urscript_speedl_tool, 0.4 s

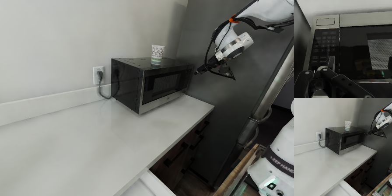R 394 188 918, -43 76 49, -75 0 -66, 88. Camera 449, 5 42 91, 99 -12 0

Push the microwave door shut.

halt
